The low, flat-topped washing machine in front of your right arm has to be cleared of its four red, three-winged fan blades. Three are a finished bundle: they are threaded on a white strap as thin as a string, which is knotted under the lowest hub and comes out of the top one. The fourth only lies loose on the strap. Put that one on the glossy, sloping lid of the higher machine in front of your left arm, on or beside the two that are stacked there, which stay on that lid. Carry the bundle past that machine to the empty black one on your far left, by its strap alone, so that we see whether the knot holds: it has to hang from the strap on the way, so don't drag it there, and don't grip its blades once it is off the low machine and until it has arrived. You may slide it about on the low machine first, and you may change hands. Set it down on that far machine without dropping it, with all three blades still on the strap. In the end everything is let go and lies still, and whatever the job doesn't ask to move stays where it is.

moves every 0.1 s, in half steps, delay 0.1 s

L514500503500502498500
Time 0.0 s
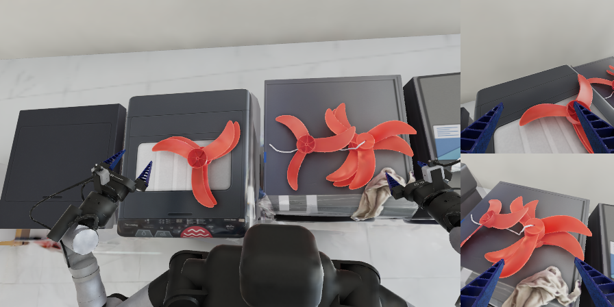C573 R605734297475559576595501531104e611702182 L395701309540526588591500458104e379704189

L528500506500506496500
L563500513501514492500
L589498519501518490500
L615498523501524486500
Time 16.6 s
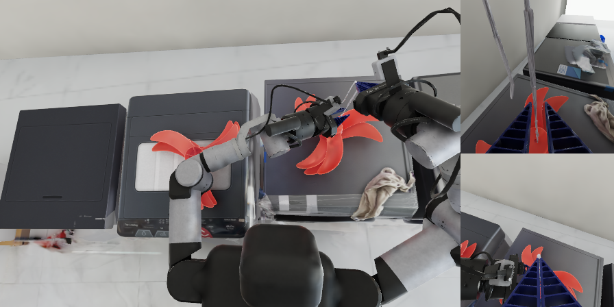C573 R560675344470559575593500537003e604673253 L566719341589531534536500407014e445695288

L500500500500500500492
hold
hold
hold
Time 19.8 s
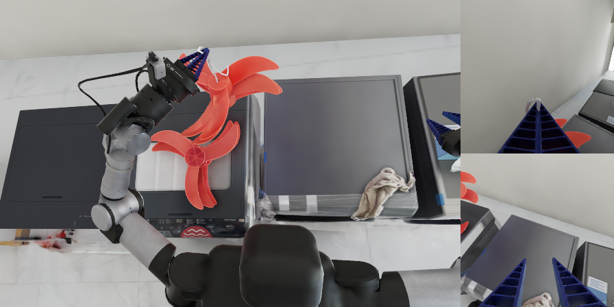C573 R601672317470558576593500537040e617676223 L462646362571489570570500429003e388689264

L350488500506472494498
L352492496506472494498
L350492492506470496498
Re499492490 L348492490504468496498
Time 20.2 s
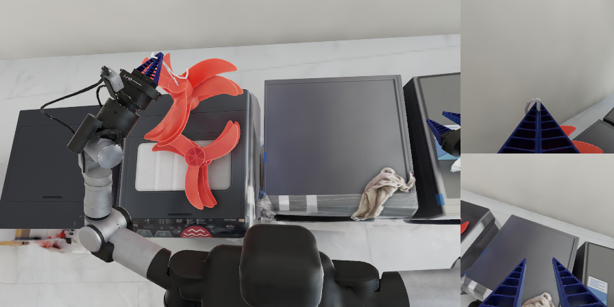C573 R601672317470558576593501537040e617676223 L431646362555484582583500444003e379691251

Re499492490 L351490484504468498498
L351492482502468498498
L347492480502466500498
L349492476500464500498
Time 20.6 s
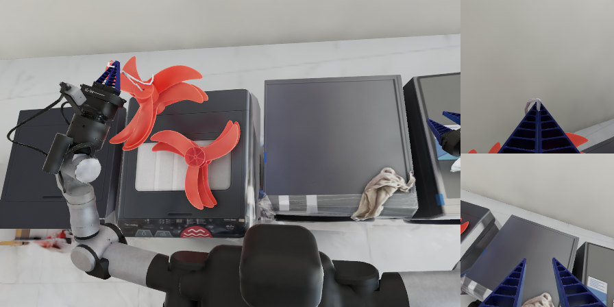C573 R600672316470558576593500537040e617675222 L400646359535483592593500464003e374692239

L350492472498462500498
L350492468498462500498
L352490464498462500498
L353492462498460500498
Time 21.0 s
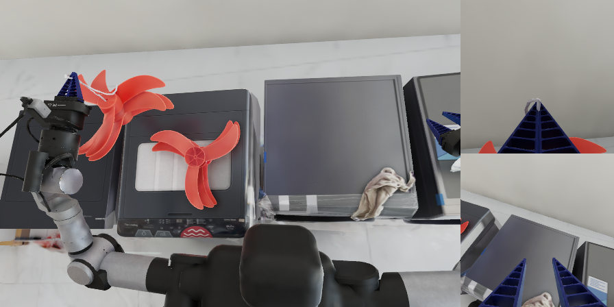C573 R601672317470558576593501537040e617675222 L369646353509486599600500491003e372692231

L353492460496458500498
L353492456494458498498
L355512452492458497498
L356532448492456497498e498494478
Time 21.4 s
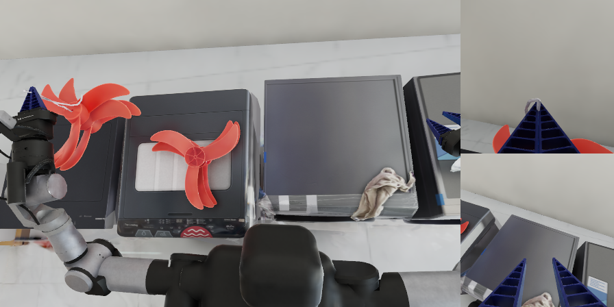C573 R601672317470558576593501537040e617675221 L339647345479491597598500521003e371691227

L356556446490454495498e498502476
L358566445490454497498
L368578445490456495498
L372592446489456491498
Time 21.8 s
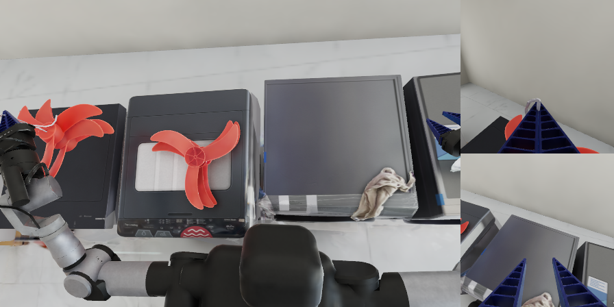C573 R600672317470558576593500537040e617675221 L309659334448499585585500552003e371691224

L388598451489460491498
L399598454491464491498
L417600461493468491498
L428596466494472494498
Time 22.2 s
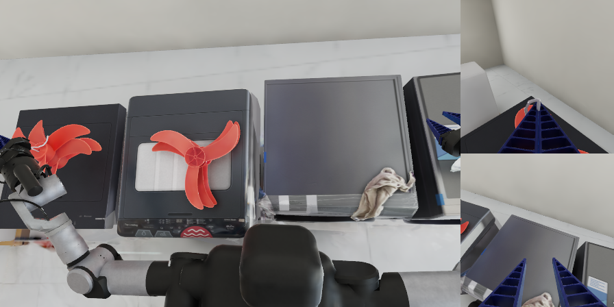C573 R600672317470558576593500537040e617675221 L286680323426510567567500574003e371695225

L446592476496480494498
L455584480496484496498
L471572488498488498498
Re499494492 L482562495500494498498
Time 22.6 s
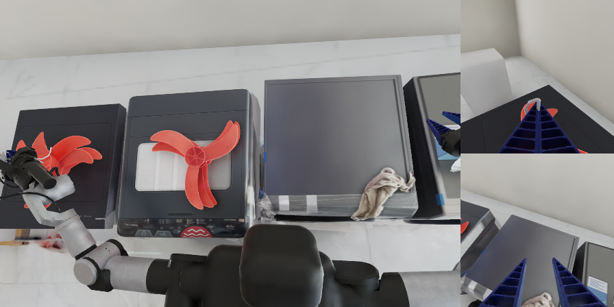C573 R600672317470558576593500537040e617675221 L275699318417515554555501584003e372700229

Re499494492 L494548500
L498536502
L502528504
L502526504
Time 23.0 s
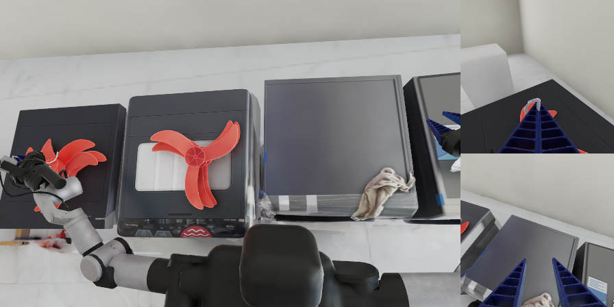C573 R600672316470558576593500537040e617674221 L273710317416516552553500585003e373706230

L502512504
hold
L502492504
L502492504
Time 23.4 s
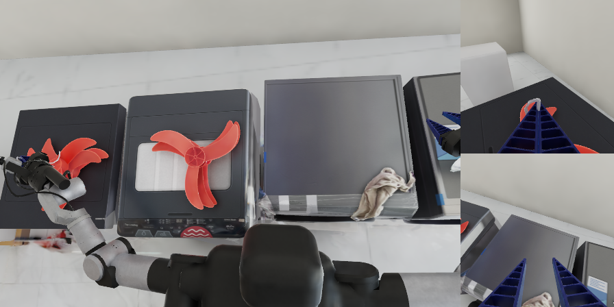C573 R601672317470558576593501537040e617674221 L273713317416516552553500585003e374708230

L500492504
L500494502
hold
hold
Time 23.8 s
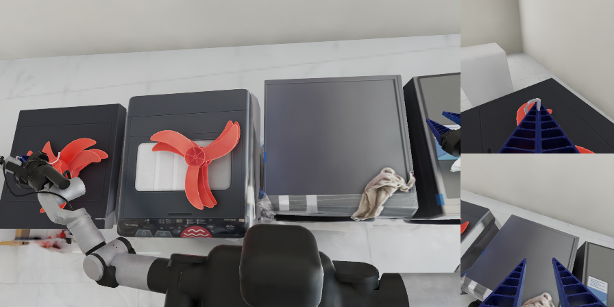C573 R600672317470558576593501537040e617674221 L273712317416516553553500585003e374708230

L500508500
L500520500
L513542493496500494498
L523556486495500490498
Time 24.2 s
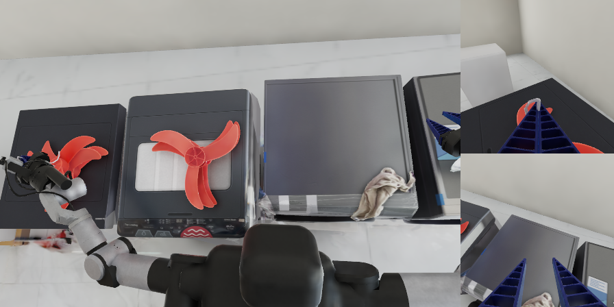C573 R600672317470558576593500537040e617674221 L274714317417516553553500584003e374709229

L536566475491498485498
L547572468488498479498
L551564468486500479498
L549560468485500481498
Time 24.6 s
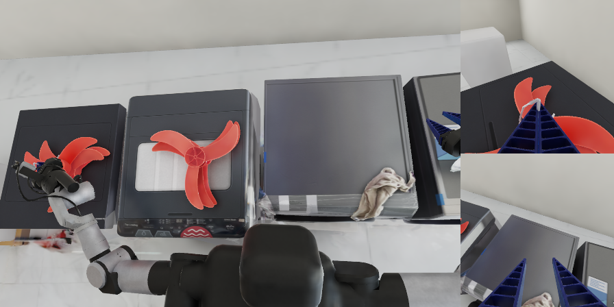C573 R600672317470558576593500537040e617674221 L282726312419529551553500585003e374712223

L534548475491500485498
L521532484495500492498
L509518489496500496528
L504512494498500496528
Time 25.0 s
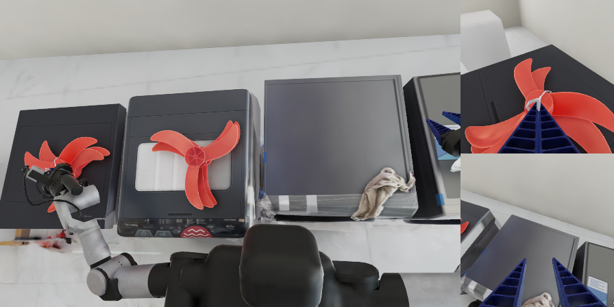C573 R600672317470558576593500537040e617674221 L288733309422538549553500585007e374713218

L507504491498500498540
L515498487498500498523
L532486476500500498511
L547474466
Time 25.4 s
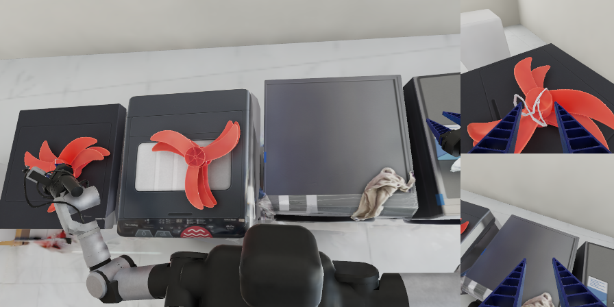C573 R600672317470558576593500537040e617674221 L290732307422538549554500584049e374713215

L559464461
L565458459
L561462461
L555466462
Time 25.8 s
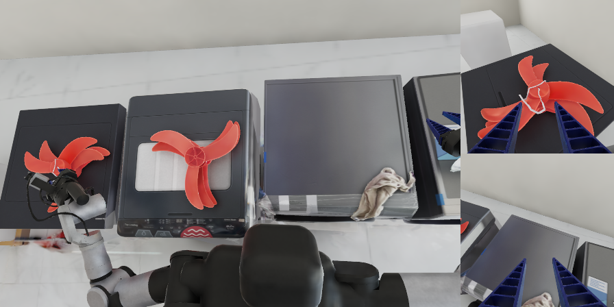C573 R600672317470558576593500537040e617674221 L302723300422538549553500584049e376713207

L538478473
L526488482
L511500489
L502506494
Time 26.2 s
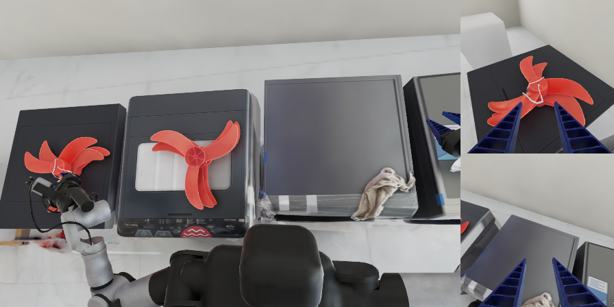C573 R600672317470558576593500537040e617674221 L309718295422538550554500584049e376713202

L500508496
L500508496
L500508496
L500508496
L498508496
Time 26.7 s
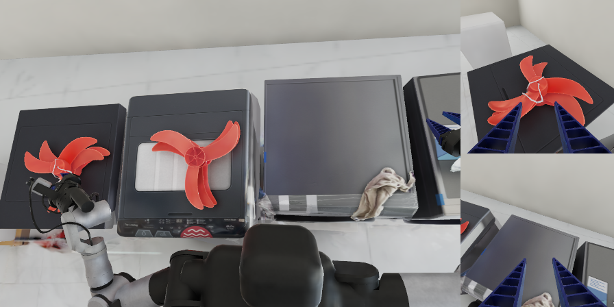C573 R600672317470558576593500537040e617674221 L309718295422538550554500584049e377713202

L498506498
hold
hold
hold
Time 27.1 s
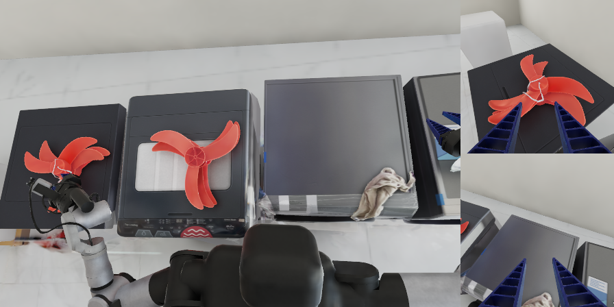C573 R600672317470558576593500537040e617674221 L309719295422539549553500585049e377713202

hold
hold
hold
hold
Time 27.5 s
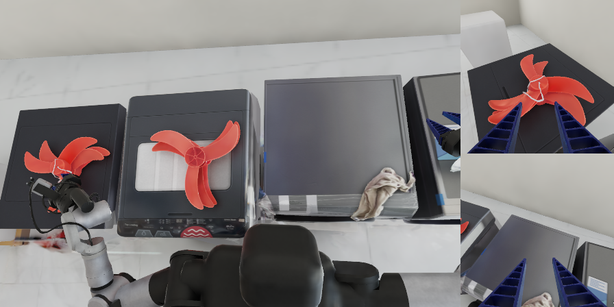C573 R600672317470558576593500537040e617674221 L309719295422539549553500585049e377713202

hold
hold
hold
hold
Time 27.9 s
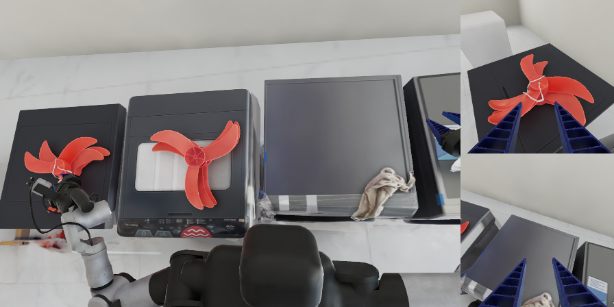C573 R600672317470558576593500537040e617674221 L309719295422539549553500585049e377713202

hold
hold
hold
hold
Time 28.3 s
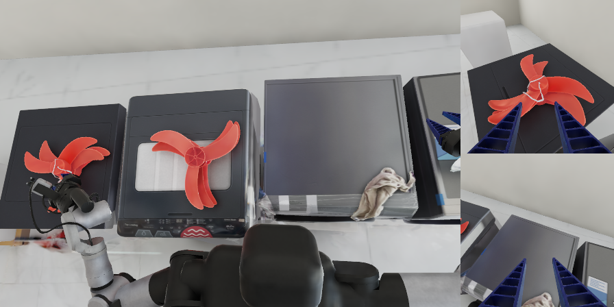C573 R600672317470558576593500537040e617674221 L309719295422539549553500585049e377713202

done
